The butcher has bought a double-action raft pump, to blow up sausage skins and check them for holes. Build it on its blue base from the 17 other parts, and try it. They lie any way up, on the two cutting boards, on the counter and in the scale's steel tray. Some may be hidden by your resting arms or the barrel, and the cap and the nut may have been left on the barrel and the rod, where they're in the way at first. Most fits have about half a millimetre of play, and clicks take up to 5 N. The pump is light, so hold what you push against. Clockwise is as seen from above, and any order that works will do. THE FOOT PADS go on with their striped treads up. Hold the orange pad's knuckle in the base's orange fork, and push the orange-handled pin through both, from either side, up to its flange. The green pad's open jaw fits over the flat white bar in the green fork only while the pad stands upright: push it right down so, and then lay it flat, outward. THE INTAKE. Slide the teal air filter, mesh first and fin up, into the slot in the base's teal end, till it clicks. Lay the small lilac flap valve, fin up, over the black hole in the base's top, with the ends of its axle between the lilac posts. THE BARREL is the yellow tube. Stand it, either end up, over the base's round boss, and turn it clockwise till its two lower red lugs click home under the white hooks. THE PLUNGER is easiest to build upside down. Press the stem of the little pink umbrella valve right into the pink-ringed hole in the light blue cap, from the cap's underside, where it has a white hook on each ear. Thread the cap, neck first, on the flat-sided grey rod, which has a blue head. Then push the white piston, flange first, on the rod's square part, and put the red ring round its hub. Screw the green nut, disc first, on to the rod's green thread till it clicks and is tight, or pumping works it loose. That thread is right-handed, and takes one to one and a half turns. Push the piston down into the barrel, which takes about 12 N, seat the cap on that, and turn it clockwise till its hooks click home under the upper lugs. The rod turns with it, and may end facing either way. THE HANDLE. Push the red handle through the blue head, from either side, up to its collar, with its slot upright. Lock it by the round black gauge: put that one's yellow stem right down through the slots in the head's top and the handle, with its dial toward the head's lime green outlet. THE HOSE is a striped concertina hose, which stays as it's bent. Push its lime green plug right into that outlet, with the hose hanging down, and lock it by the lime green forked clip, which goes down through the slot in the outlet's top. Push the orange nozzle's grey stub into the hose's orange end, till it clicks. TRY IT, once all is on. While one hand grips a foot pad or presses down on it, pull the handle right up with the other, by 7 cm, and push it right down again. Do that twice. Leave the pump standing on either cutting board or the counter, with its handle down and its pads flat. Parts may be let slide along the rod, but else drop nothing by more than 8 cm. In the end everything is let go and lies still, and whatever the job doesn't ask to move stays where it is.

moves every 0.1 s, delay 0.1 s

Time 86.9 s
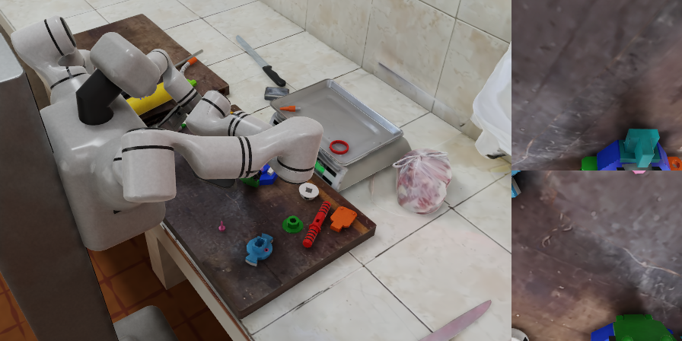C542 R497722499521589542411500545049e519646430 L496728518564571472540500592028e390680547

R497507492
R497508491
R497508492
R497508492
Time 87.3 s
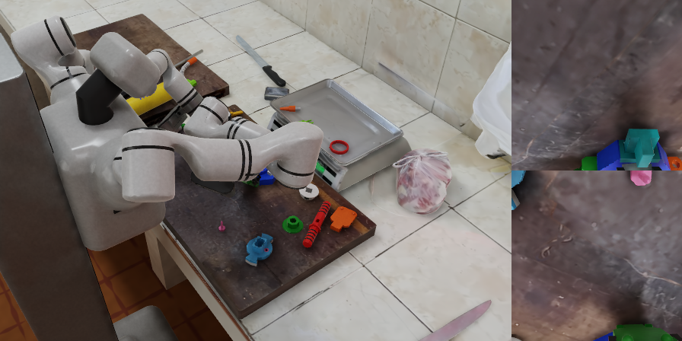C542 R496724497521588542411500545050e519648428 L496728518564571472540500592028e390680547

R497509492
R497510492
R497510493
R498509494
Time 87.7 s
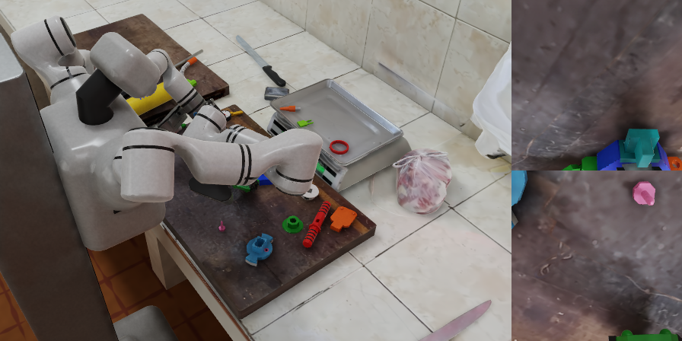C542 R495727495521588542410500545050e519650427 L496728518564571472540500592028e390680547

R499506496
R499506497
R499507497
R499507497
